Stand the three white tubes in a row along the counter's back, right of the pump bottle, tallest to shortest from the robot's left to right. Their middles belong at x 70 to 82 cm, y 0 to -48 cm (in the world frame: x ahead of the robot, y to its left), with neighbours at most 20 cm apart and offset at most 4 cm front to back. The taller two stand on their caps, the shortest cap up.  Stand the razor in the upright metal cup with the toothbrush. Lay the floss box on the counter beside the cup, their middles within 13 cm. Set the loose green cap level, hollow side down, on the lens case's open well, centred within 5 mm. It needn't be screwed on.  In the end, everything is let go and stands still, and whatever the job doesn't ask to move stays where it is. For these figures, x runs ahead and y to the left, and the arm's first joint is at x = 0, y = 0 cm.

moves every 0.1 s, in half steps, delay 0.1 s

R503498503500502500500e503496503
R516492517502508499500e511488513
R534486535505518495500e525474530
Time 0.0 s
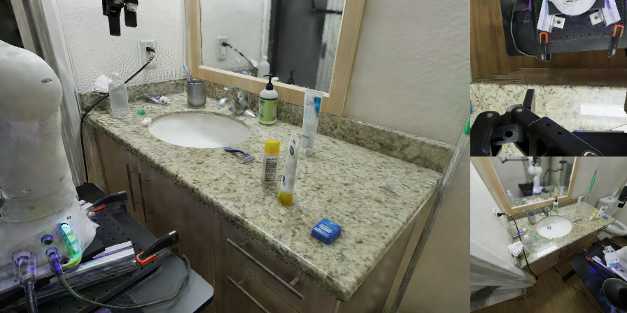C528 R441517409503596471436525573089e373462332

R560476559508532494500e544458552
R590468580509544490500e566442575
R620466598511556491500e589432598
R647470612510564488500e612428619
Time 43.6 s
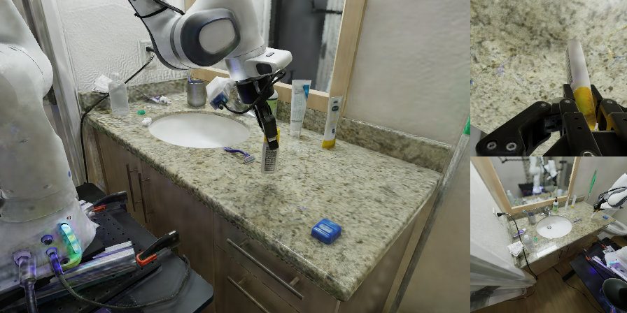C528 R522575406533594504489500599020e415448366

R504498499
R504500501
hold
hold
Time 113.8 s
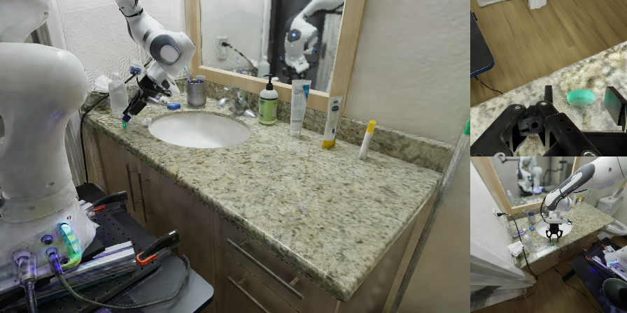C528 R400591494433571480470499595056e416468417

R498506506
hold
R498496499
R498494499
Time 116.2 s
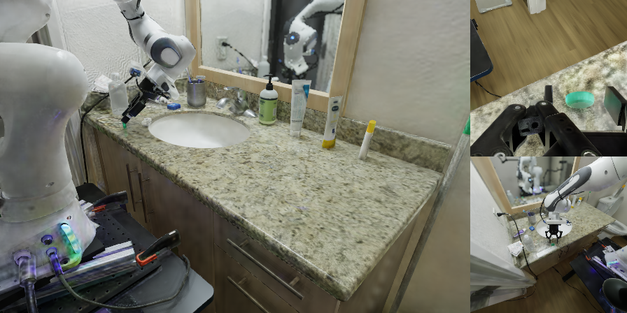C528 R399592494432570479471501596056e416469418

R501540513
R502540513
R502532515
R502526515
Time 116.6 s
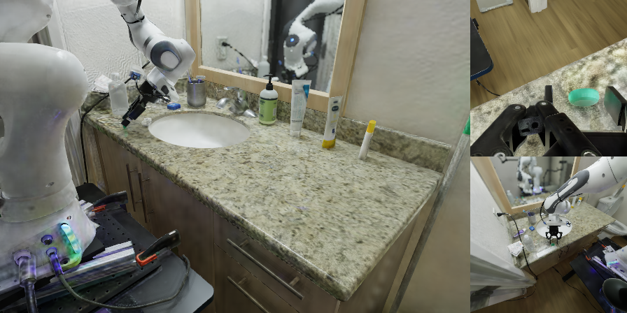C528 R399595493432570478472502596056e416470420

R501522517
R501518517
R501518517
R501518517
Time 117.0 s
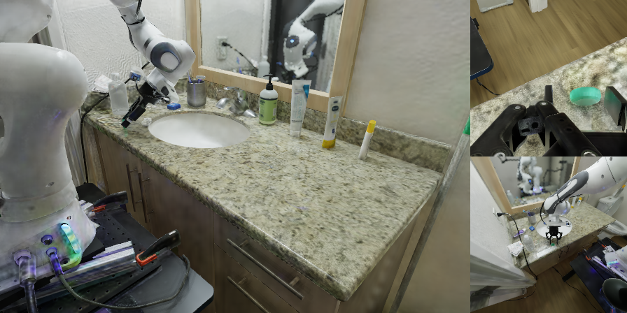C528 R399596493432571478472502596056e416471420

R502516515
R502514513
R502508509
R502502507
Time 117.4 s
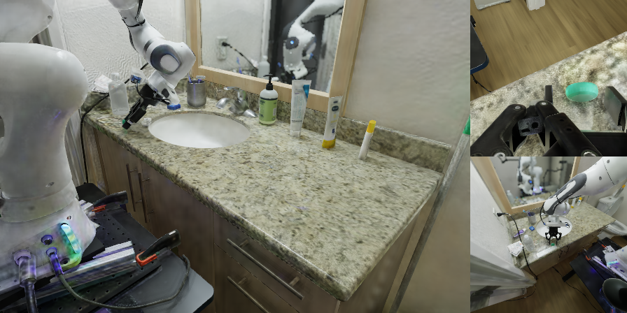C528 R399598494432571479472501596056e416471421

hold
hold
hold
R499498496
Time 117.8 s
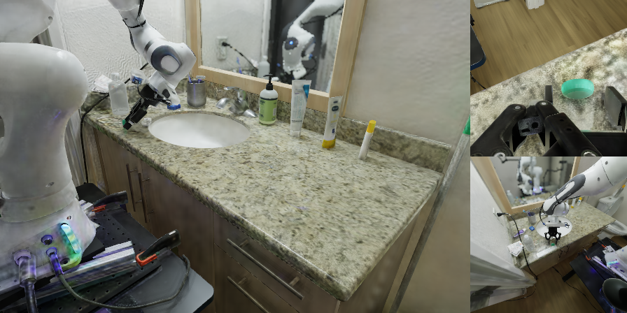C528 R399598496433571480471500596056e416472422

R499498496
R499498496
R499498496
R499498496
R499498496
R499498496
R499498496499500502460
R499498496499500502460
R499498496499500502460
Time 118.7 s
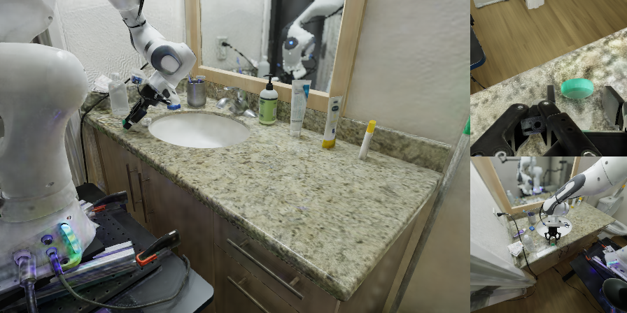C528 R400598496433571480472500596043e416472422

R497498495499498502460
R497498497500498500467
R499498498500498500469
R499498498500500500469
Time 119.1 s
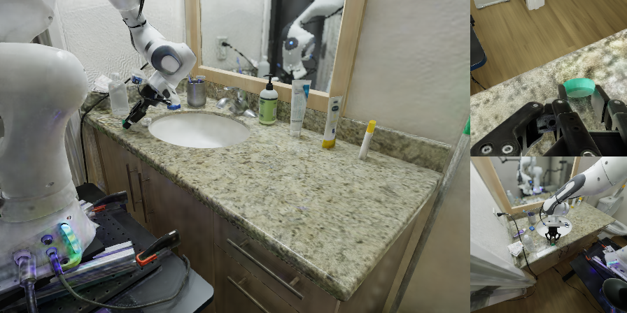C528 R399598495432571479471500596031e416472421

R501498498500500500469
R500482500
R500464500
R500452500
R502444501
R505458497
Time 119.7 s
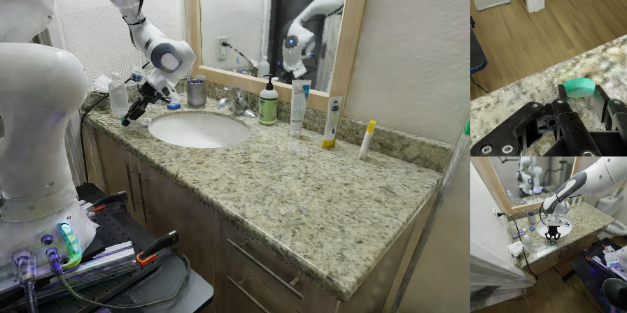C528 R399594496431570480470499595031e416471420

R505472495
R507488491495502495490
R507496491495502495490
R507498491495502495490
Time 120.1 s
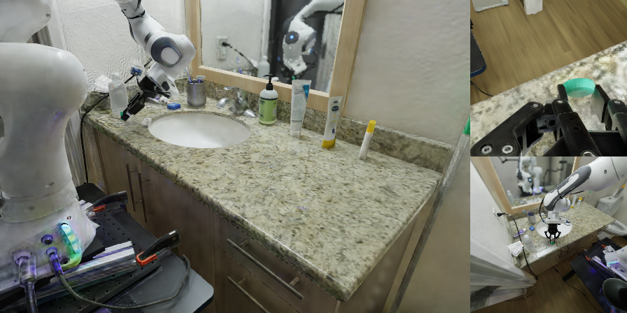C528 R398591496431570480470497595031e416469419

R507496491495502495490
R506496493495502495490
R508496494497500495490
R505498497
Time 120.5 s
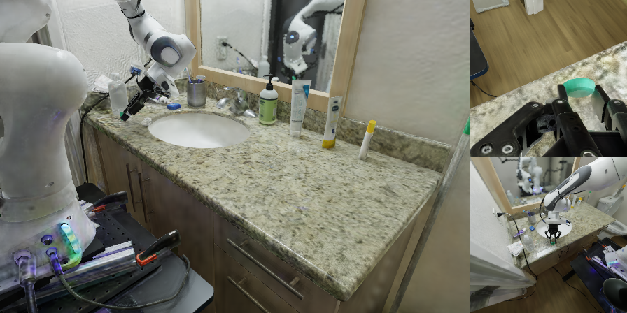C528 R399590495432570480471499596031e416469418

hold
hold
hold
hold
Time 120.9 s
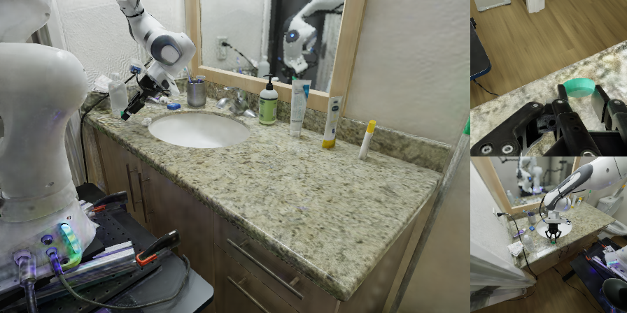C528 R399590495432571479471500596031e416468418

hold
R501502502504496499490
R503500505509492496490
R506498508520484495490
R509496513529476494490
R511496513536470491490
R511494512540466491490
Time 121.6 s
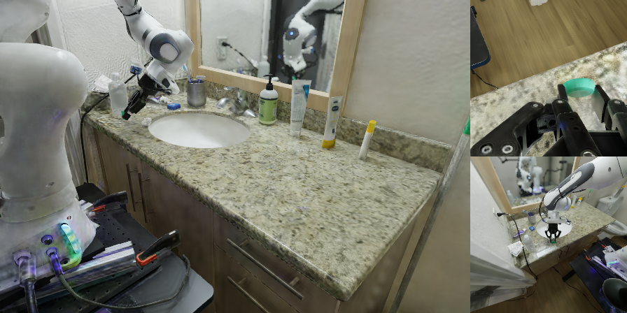C528 R400590496435574480464494593031e416468417

R511494512544464492490
R511494512544462492490
R511494512544462490490
R510496509544462490490
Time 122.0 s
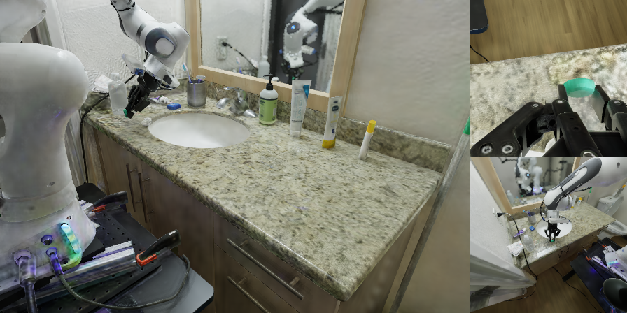C528 R403588498443581485447477581031e414465413

R510496509544462490490
R510496509544462490490
R510496509544462490490
R510496509544462490490
